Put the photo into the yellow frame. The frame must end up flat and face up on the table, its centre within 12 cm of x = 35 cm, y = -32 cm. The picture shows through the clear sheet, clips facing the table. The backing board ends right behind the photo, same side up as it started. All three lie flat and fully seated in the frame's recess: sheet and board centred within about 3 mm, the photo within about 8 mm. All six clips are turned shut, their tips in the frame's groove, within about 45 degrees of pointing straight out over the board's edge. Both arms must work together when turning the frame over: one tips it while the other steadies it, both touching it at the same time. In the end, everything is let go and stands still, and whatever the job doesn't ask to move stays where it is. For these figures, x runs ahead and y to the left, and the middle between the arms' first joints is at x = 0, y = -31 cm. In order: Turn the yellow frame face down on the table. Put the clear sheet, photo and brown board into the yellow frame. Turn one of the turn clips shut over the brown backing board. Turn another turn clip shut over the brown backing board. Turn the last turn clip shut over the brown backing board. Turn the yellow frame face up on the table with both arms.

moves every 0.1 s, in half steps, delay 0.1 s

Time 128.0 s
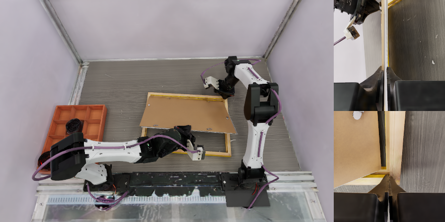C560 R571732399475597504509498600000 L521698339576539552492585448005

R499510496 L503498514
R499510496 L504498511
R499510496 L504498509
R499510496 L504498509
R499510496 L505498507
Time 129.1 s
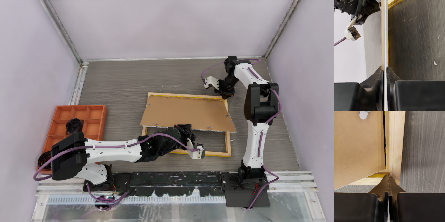C560 R571732399475597504509498600000 L522698341577539551492585448005

R499510496 L500496504
R499510496 L500496504
R499510496 L499496503
R499510496 L499496503
R499510496 L499496503
R499510496 L499496503
R499510496 L499496503
R499510496
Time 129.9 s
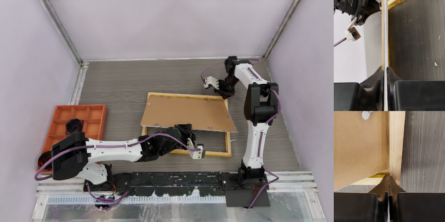C560 R571732399475597504509498600000 L522698341577539551492585448005

R499510496
R499510496
R499510496
R499510496
R499510496 L496498500
R499510496 L495496498
R499510496 L494496496
R499510496 L493496494500502500496
R499510496 L491494493
R499510496 L491494493501502497496
R499510496 L489494494
R499510496 L489494494
R499510496 L489494494
R497510497 L489494494
R499510496 L489494494
R499510496 L489498494
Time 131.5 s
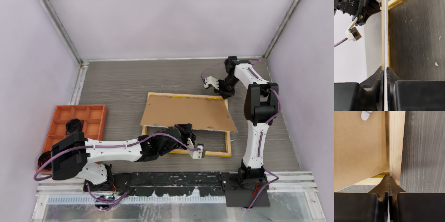C560 R571732399475597504509498600000 L522697341577538551493585448005

R499510496 L491504495
R497510497 L494512496
R497510497 L496514500
R499510496 L496514501
R499510496 L496512501
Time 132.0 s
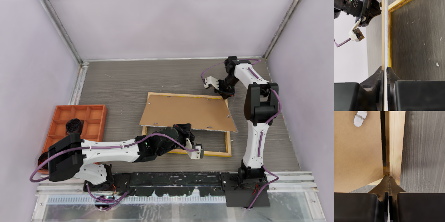C560 R571732399475597504509498600000 L521696340578536550494586449005

R499510496 L496510501
R499510496 L497510503
R499510496 L497510503
R499510496 L496510501
R499510496 L498510501
R499510496 L496510501
R499510496 L497508503
R497510497 L497508503
R497510497 L498508501
R497510497 L498508501
R499510496 L498508501
R499510496 L497508503
R499510496 L496506501
R499510496 L498506501
R499510496 L497506499
R499510496 L498506501
R499510496 L498504501
R499510496 L498504501
R499510496 L497504499
R499510496 L497502499
R499510496 L496502500
R497510497 L493500498
R497510497 L495500498
R497510497 L495500498
R499510496 L496500500
R499510496 L496502501
R499510496 L497502503
R499510496 L500502504
R499510496 L500504504
R499510496 L500504504
R499510496 L500502504
R499510496 L500504504
R499510496 L500504504
R499510496 L500502504
R497510497 L500502504
R497510497
R499510496
R499510496
R499510496
R497510497
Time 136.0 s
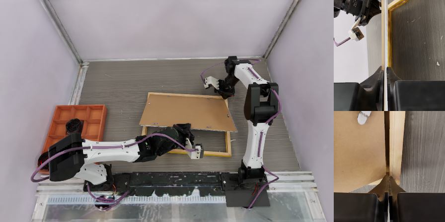C560 R571732399475597504509498600000 L521696341578537551493586449005

R499510496
R499510496 L499502498
R499510496 L500500496
R499510496 L498500490498498501496
R499510496 L497498486
R499510496 L494498485
R499510496 L494500485
R496510495 L492500486
R496510495 L491502488499496503496
R498510494 L491502488
R499510496 L492502490
R499510496 L492502490
R499510496 L494502490
R499510496 L495502487
R499510496 L495500487
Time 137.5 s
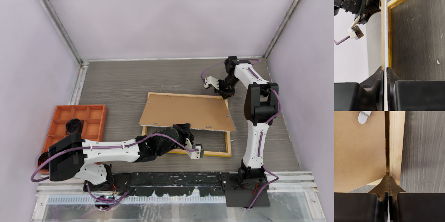C560 R571732399475597504509498600000 L521697341577537552493586449005

R499510496 L496500489
R499510496 L502486495502500493496
R499510496 L503482497501500491496
R499510496 L503482497501500491496
R499510496 L504484499501502491496
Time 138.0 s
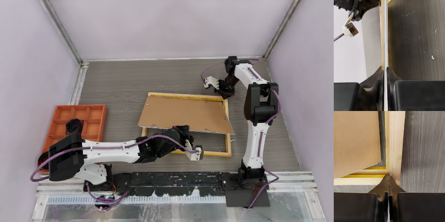C560 R571732399475597504509498600000 L519699340575541552490585448005

R499510496 L504486499502502493496
R499510496 L504486500502502493496
R497510497 L507486502502502493496
R497510497 L507486502502502493496
R499510496 L509488501502502493496
R499510496 L508488499502502493496
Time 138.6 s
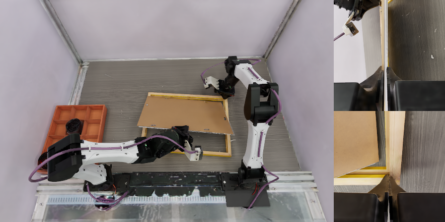C560 R571732399475597504509498600000 L519699339575540552491585448005

R499510496 L508488499
R499510496 L506492500
R499510496 L504494499
R499510496
R499510496
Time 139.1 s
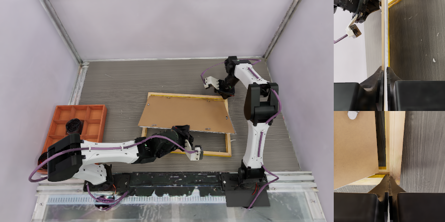C560 R571732399475597504509498600000 L520697339576538552493585448005

R499510496
R499510496
R496510495 L501500502
R497510497 L503500501
R499510496 L507502502
R499510496 L510502503
R499510496 L512502504
R499510496 L515502505
R499510496 L518504508
R499510496 L520506512
R496510495 L520504513501500502496
R499510496 L523500515
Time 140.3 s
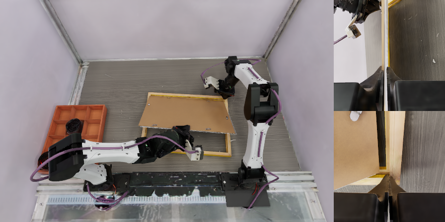C560 R571732399475597504509498600000 L520698339576538552493585448005

R499510496 L521498515
R499510496 L521498515
R499510496 L520498513499500498496
R499510496 L522498513
R499510496 L522498511
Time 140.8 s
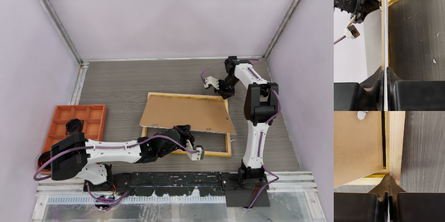C560 R571732399475597504509498600000 L521699340576539552492586449005

R497510497 L521498509
R496510495 L519498510
R499510496 L518498508
R499510496 L518498508
R499510496 L518498508
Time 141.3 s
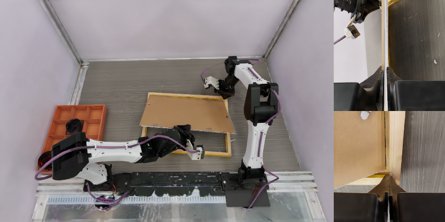C560 R571732399475597504509498600000 L521700341576538553492586449005

R499510496 L517498506
R499510496 L512498502
R496510495 L508498499
R496510495 L506498498
R496510495 L506498498
